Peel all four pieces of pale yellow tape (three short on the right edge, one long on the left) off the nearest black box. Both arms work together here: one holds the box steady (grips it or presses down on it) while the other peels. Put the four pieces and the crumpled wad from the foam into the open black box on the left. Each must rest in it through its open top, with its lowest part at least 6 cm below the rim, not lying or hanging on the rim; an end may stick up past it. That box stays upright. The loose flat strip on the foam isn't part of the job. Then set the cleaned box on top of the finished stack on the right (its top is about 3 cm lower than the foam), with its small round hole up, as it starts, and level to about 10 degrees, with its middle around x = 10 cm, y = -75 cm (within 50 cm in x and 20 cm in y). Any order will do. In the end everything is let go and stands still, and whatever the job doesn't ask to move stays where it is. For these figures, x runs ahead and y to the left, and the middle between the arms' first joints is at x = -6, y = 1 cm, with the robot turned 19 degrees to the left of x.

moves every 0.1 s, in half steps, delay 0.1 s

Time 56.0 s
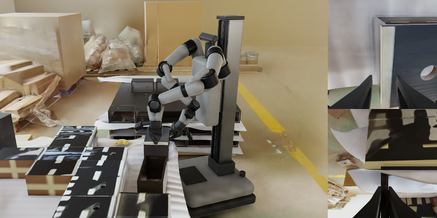C520 R506703677440580503495500400009e500602712 L489682625501599516504484599031e554590613

L502504505e496488505
L504500506
L502500505
L503500503
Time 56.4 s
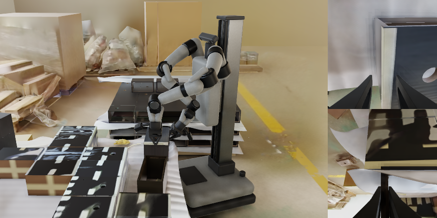C520 R506703677440580503495500400009e500602712 L489683625501599516504484599031e553590614

L503500503
L505500504
L505502504
L503500503
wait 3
L501500503500500500495
L501500503500500500495
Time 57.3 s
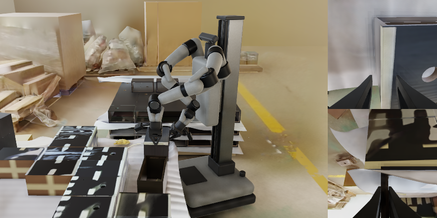C520 R506703677440580503495500400009e500602712 L490683625501599516504484599029e553589614

L501500498500500500492
L501502496497500501492
L499500497497500501492
L499500496497500501492
